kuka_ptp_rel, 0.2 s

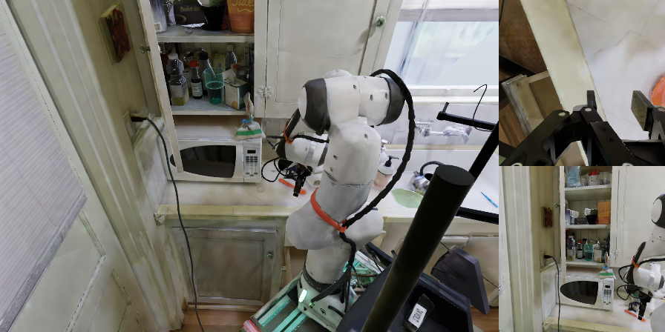R joints -31 -2 -9 -155 19 154 94, 324 -252 82, 9 9 -99, 48 -88 -4, 41. Camera -235 494 940, 60 -51 -62, -65 -76 0

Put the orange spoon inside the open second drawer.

PTP_REL {A1 -0.23, A2 3.15, A3 0.70, A4 2.62, A5 14.82, A6 4.19, A7 -2.25}
